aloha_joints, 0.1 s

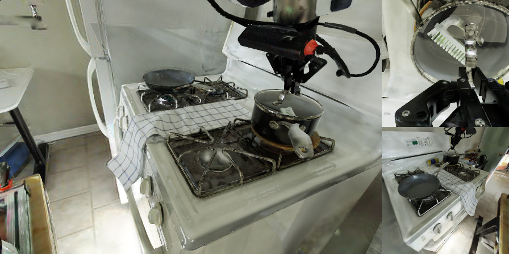R joints 6 15 -20 -102 14 139 -20, 711 -142 177, 39 0 -92, 3 100 1, 16. Camera 224 -375 348, 52 67 -53, 81 -59 4
[0.108, 0.256, -0.351, -1.778, 0.238, 2.421, -0.347, 0.18]

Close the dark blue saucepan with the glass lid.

[0.106, 0.253, -0.350, -1.782, 0.232, 2.416, -0.346, 0.00]
